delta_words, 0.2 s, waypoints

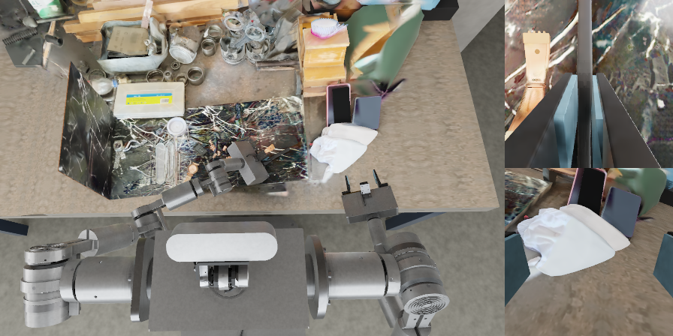R 360 1071 325, -2 37 93, 95 -29 14, 82. L 47 1177 426, 59 73 33, 48 1 -88, 8. Camera 1207, 0 95 32, 100 0 0

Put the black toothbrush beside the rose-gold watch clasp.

L down 3 tipaway 0 close 6
